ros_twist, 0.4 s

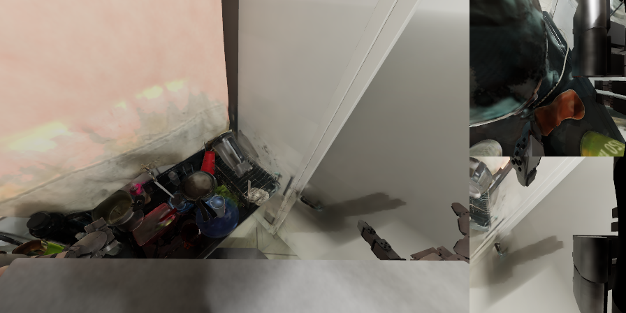R 185 -448 447, 93 1 -37, 0 100 2, 162, tips -100 4 163, -213 -171 119, -193 -198 119, -52 -80 42, -35 -101 42. L 93 713 50, -11 -22 -97, -88 48 -1, 139, tips -108 18 158, -183 168 132, -161 191 134, -46 83 41, -29 103 40. Base. Camera 36 1 933, 66 1 -75, 1 -100 -1

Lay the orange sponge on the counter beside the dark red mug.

right_twist: {linear: {x: -0.001, y: 0.000, z: 0.001}, angular: {x: 0.00, y: 0.00, z: 0.00}}
right_gripper: {position: 0.162}
right_thumb: {thumb_x: 0.000, thumb_y: 0.000, thumb_z: 0.000}
right_index: {index_x: 0.000, index_y: 0.000, index_z: 0.000}
right_middle: {middle_x: 0.000, middle_y: 0.000, middle_z: 0.000}
right_ring: {ring_x: 0.000, ring_y: 0.000, ring_z: 0.000}
right_little: {little_x: 0.000, little_y: 0.000, little_z: 0.000}
left_twist: {linear: {x: 0.008, y: 0.000, z: -0.007}, angular: {x: -0.02, y: 0.01, z: 0.01}}
left_gripper: {position: 0.137}
left_thumb: {thumb_x: 0.000, thumb_y: 0.000, thumb_z: 0.000}
left_index: {index_x: 0.000, index_y: 0.000, index_z: 0.000}
left_middle: {middle_x: 0.000, middle_y: 0.000, middle_z: 0.000}
left_ring: {ring_x: 0.000, ring_y: 0.000, ring_z: 0.000}
left_little: {little_x: 0.000, little_y: 0.000, little_z: 0.000}
cmd_vel: {linear: {x: 0.000, y: 0.000}, angular: {z: 0.000}}
